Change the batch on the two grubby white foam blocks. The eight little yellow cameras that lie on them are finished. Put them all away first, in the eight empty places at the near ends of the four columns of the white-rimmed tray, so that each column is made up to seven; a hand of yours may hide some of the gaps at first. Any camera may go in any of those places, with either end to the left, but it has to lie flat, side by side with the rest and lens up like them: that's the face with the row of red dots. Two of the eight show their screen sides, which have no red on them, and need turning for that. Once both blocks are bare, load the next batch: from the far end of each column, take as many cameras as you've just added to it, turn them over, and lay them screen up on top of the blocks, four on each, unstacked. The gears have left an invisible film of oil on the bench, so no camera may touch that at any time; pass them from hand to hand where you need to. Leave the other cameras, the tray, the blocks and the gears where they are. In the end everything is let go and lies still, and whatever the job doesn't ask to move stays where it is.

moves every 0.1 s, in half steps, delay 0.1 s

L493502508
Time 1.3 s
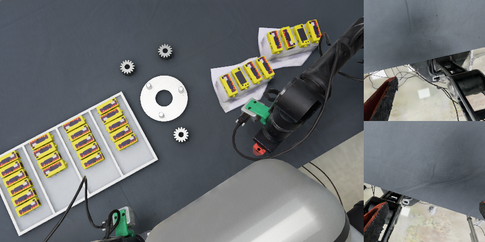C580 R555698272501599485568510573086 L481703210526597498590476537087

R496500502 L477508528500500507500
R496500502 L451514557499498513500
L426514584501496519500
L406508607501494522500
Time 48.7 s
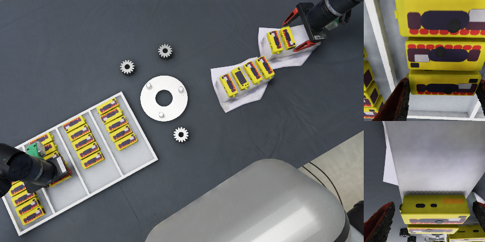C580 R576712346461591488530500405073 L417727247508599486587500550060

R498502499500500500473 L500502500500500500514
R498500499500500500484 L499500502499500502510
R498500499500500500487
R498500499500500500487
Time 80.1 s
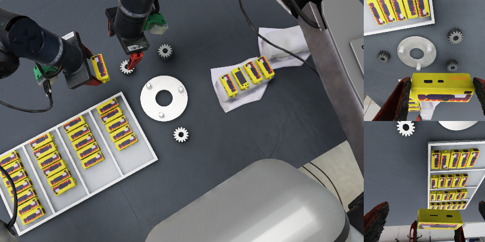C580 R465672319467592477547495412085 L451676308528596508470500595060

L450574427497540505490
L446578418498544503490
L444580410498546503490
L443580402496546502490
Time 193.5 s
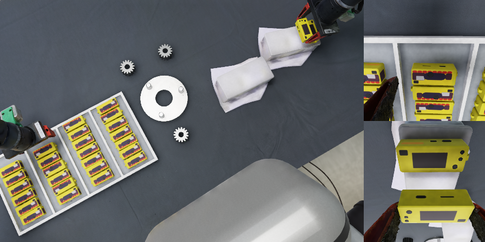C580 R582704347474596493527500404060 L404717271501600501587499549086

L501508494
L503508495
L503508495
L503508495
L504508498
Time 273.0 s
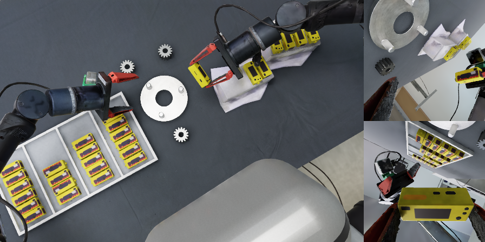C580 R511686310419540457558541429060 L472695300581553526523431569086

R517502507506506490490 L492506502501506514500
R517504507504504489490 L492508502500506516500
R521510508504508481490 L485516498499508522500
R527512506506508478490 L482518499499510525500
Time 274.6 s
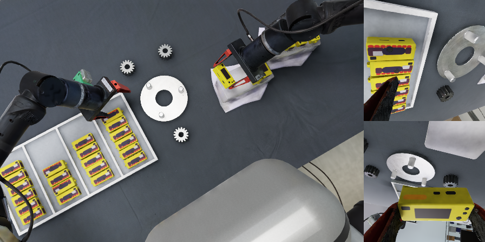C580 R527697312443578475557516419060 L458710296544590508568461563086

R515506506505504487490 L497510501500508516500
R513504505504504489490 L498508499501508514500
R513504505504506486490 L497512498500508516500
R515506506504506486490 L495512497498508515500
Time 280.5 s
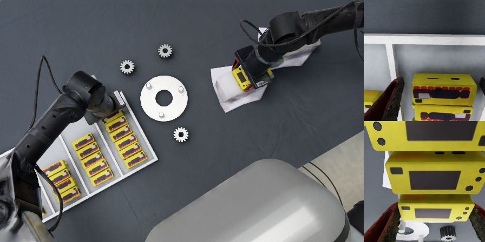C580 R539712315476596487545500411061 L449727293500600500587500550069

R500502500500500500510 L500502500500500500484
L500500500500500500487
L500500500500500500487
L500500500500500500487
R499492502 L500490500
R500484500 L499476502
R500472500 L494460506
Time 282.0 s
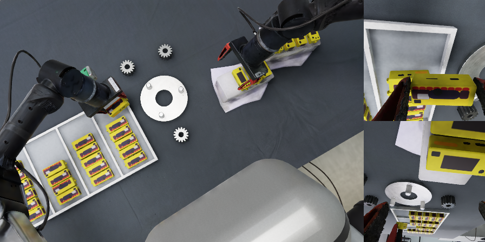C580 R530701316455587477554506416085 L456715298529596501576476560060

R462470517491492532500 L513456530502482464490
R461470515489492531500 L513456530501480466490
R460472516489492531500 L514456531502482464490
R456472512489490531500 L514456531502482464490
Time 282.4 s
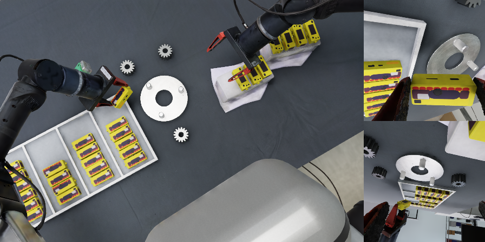C580 R523695320439573469558515420085 L460707303552585507560458568060

R457476510490492529500 L517458531502482464490
R457476510490492529500 L522458529502484464490
R457474510489490531500 L525460528500484463490
R456474512487490530500 L522462529500482463490
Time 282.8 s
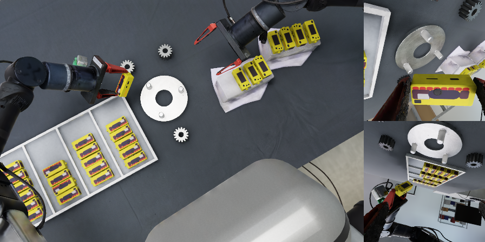C580 R515689322427556461560524423085 L463699309571569516539444573060

R456474509487490530500 L525466528500482461490
R457476507487488530500 L525468524500484461490
R458476505487488530500 L525468524500484463490
R455474506487488530500 L527466525500484463490
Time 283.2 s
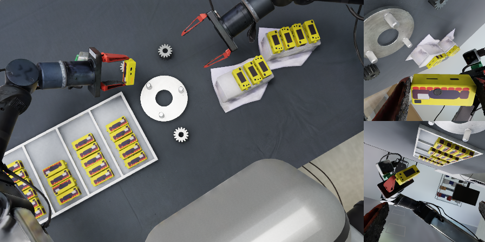C580 R507684325420536452559532426085 L468692315584548525514436576060

R455474506487488530500 L524464526499484462490
R455474506489488531500 L524466526500484461490
R453474505489488531500 L526466527501484462490
R453472505489486531500 L527466525499484462490
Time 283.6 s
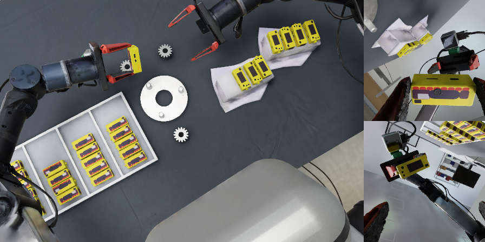C580 R500678328418515444556541428085 L472684320590525536488435575060

R451472504489486531500 L525466524499484462490
R451472504489486531500 L526464522501486462490
R451472501489486531500 L529464521501486462490
R459480499491488527500 L525474517499488465490
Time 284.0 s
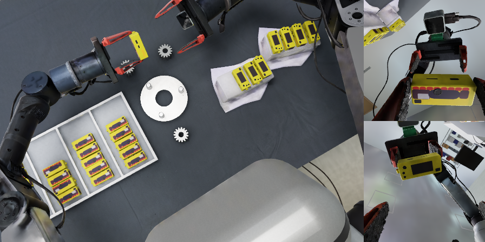C580 R493673330422495437553548430085 L476677326588502547463440571060

R467486497492490526500 L520482509499490469490
R480494495494494515500 L512492503499496481490
R486498492497498505500 L508496498500500493490
R497496494 L504494500
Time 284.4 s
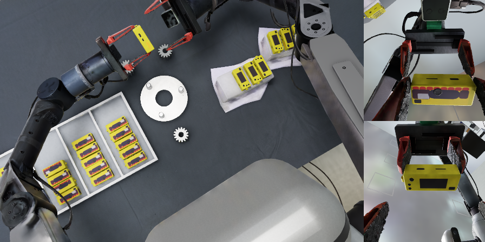C580 R487671330427482434550552431085 L478675328584488552450447569060

R503496502 L500492500
R503496502 L500492500
R502496501 L500492500
L500494500
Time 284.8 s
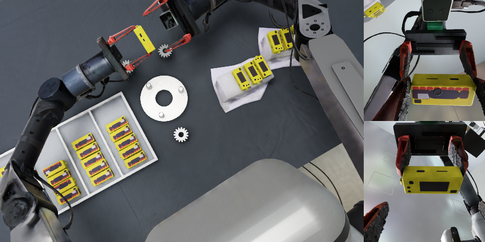C580 R487671330427482434550552431085 L479675328584488552450448569060

L500496500
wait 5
R484502491
R457506478500498500500
R450508471
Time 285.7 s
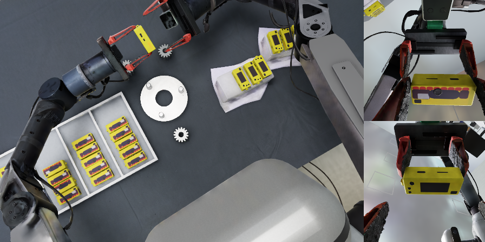C580 R486671330427481434550552431085 L479675328584488552450448569060

R461506475
R484504488
R497504498
R498504499
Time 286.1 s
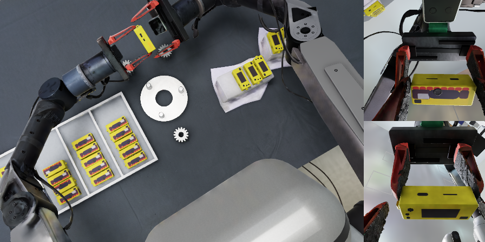C580 R480671326428481433550552431085 L479675328584488552450448569060

R498504499
R500504500
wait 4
R500500500499500502461
R500502500499500502461
R500502500498498499473
R498498499498498499487
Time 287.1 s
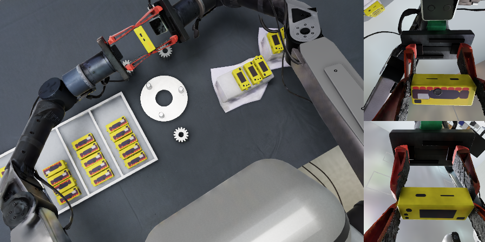C580 R481672327428481433550553431060 L479675328584488552449448569060

R498498499500500500487
R498498499500500500487
hold
hold
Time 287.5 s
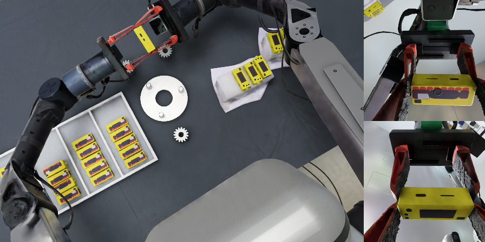C580 R481672327428481433550552431060 L479675328584488553449448569060

hold
hold
L500500500500500500527
L500500500500500500527
L498500499500500500520
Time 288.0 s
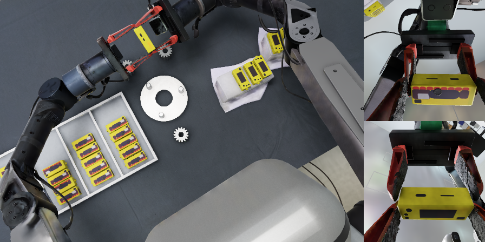C580 R481672327428481433550552431060 L479675328584488552449448569074

L497500498500500500505
R510498506 L490502494
R519498511 L483502490
R523496513502504489490 L476500489
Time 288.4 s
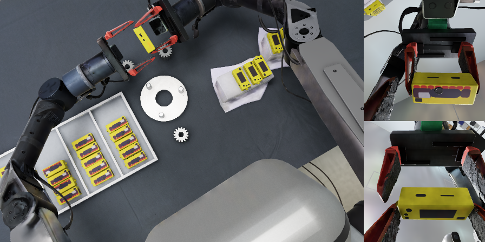C580 R481672326428481433550552431060 L479674327585487552450448569086

R523494516506508478490 L475498488
R531484522510512471490 L475492488
R531476527512516468490 L475486488
R530474524511516465490 L473482491
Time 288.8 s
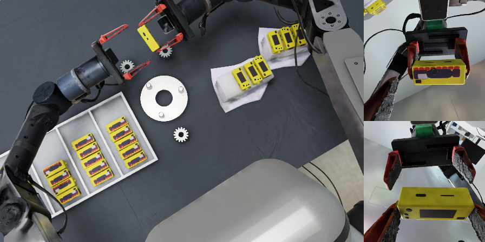C580 R483671328423495437555545429060 L476674324585487551450448569086

R530476520512514463490 L472480493
R527474520514514464490 L473480494
R526474519515514467490 L473478494
R524474518513514466490 L472478493
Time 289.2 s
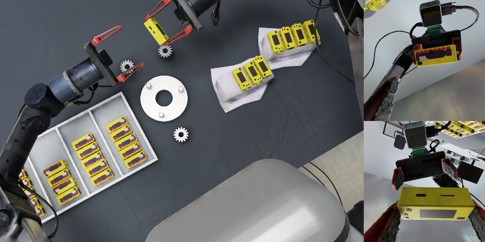C580 R487669330420521444559533427060 L473671322585487551450448569086

R522474517513514466490 L472478493
R522472517515514467490 L472480493
R521472516515514467490 L473480494
R521474516513514466490 L473478494
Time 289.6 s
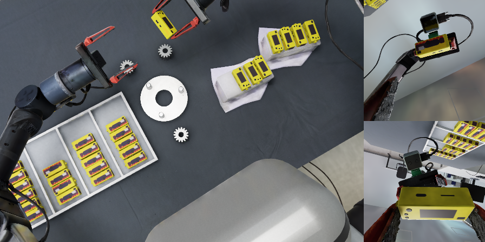C580 R491666333424546454560522423060 L469667320585487551450448569086

R520474514513512466490 L473478494
R516478509513510470490 L477482496
R510482506512508475490 L480486498
R505488503508502486490 L487492499
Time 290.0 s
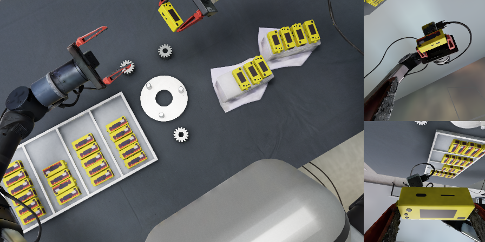C580 R494663335433566465556513418060 L466664319585487551450448569086

R502492501 L490496501
L494496503
L494496503
L495496501
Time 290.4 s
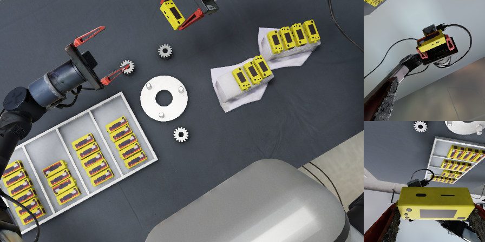C580 R495662335436569467556513418060 L466664319585487551450448569086

L495496501
L496498502
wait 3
R506510497499502497490
R522536485499502490490
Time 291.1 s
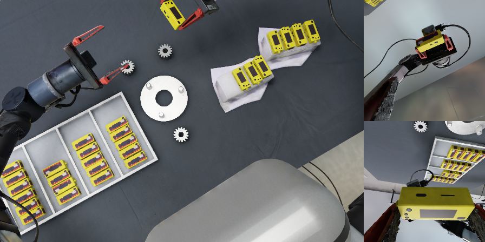C580 R495662335436569467556513418060 L465664319585487552450448569086

R544574468499502478490
R571606458499506469490
R588622447501508466490
R600624440504508465490
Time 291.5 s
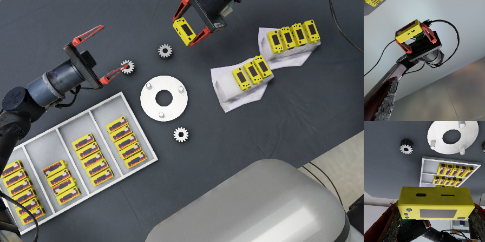C580 R503675330446579470556506417060 L465664319585487552450448569086

R603616435507510467490
R599600433507510472490
R590582436508510479490
R577564447507510483490
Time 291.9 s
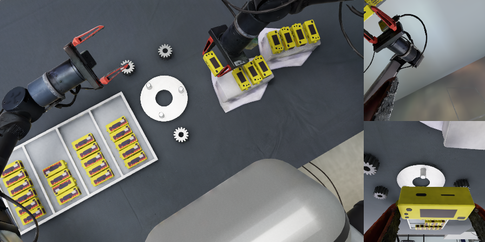C580 R521696318462590478550500413060 L465664319585487552450448569086

R560546456505508487490
R538526471502506492490
R518512485
R508506493
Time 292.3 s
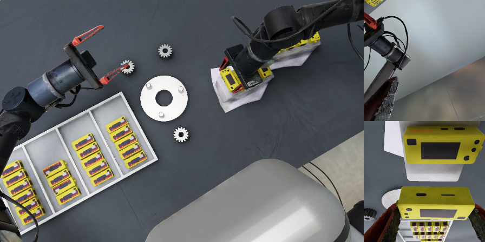C580 R530703311467593483546500411060 L465664319585487552450448569086

R505504496
R505504496
R504504498
R504504498
R502504497
hold
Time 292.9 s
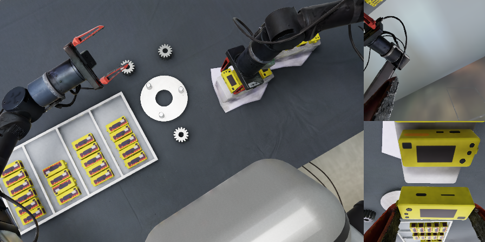C580 R531703311468593483545499411060 L465664319585487552450448569086

hold
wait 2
R497506501
R494512503
R492516502
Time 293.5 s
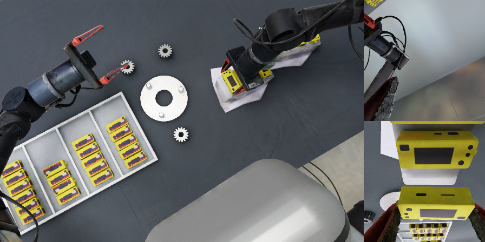C580 R531704310468593483545499411060 L465664319585487552450448569086

R495516501
R496518500
R495520501
R495520501
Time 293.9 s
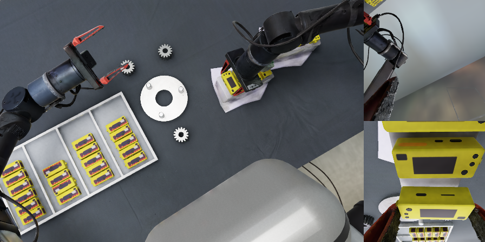C580 R531707311468593483545499411060 L465664319584487552450448569086

R495518501
R495512501
R495506501
R495502501
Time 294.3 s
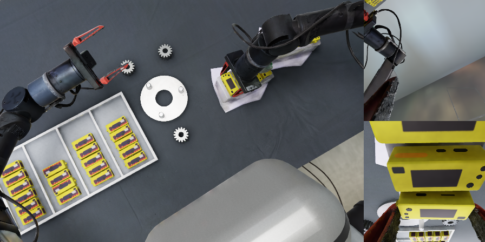C580 R531710311469593483545499411060 L465664319584487552450448569086

R495500501
R495500501
R496500500
R497502501
R499506502
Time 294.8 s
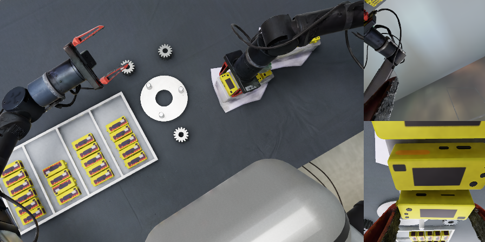C580 R531710311468593483545499411060 L465664319584487552450448569086

R500506500500498500514
R500502500500500500514
R500500500500500500511
hold
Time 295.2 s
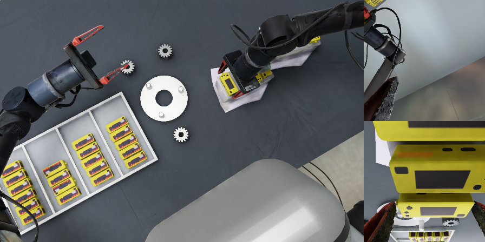C580 R530711311468593483546499411071 L465664319584487552450448569086

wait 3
R501492498
R500484500
R500472500
R500464500
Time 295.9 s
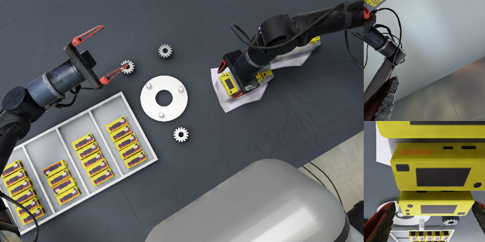C580 R530710311468593483546499411072 L465664319584487552450448569086

R502462501
R503464502
R503456499502498501514
R503448499502496501514
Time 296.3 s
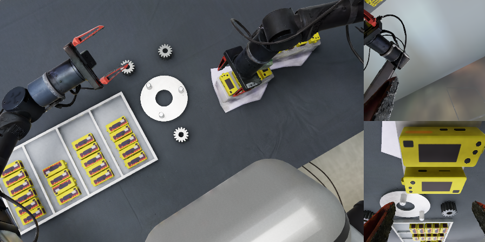C580 R530704311468593483546499411075 L465664319584487552450448569086

R503456502502496501509
R502468504
R504484500
R503490499
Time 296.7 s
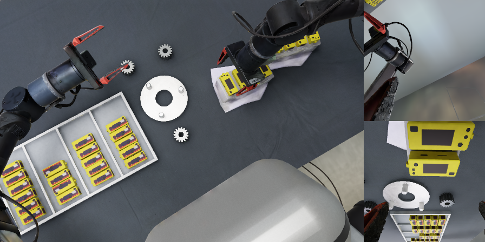C580 R530697311467593483547500412085 L465664319584487552450448569086

R504496498
R504496498
R504496498
R503496499
R503498499
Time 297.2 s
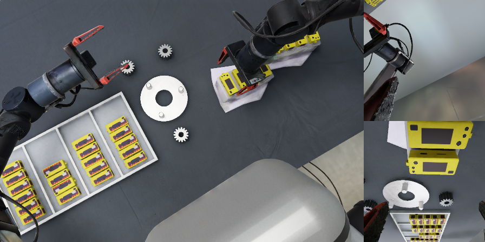C580 R530696311467593483548500412085 L465664319584487552450448569086

hold
hold
hold
hold
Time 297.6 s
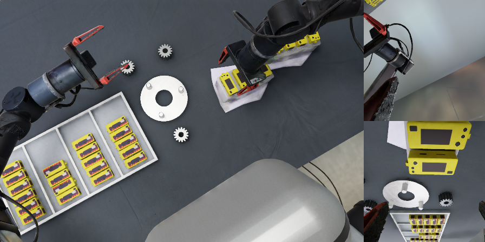C580 R530696311468593483548500412085 L465664319584487552450448569086

hold
hold
hold
hold
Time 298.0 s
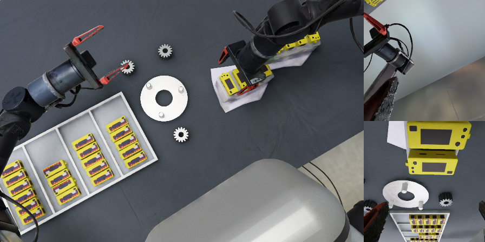C580 R530696311468593483548500412085 L465664319584487552450448569086

hold
hold
hold
hold
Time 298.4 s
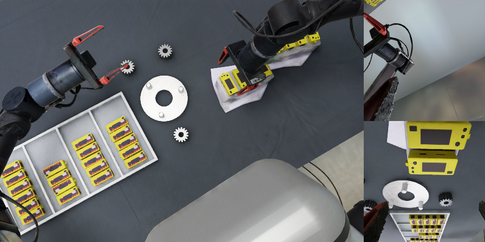C580 R530696311468593483548500412085 L465664319584487552450448569086

done
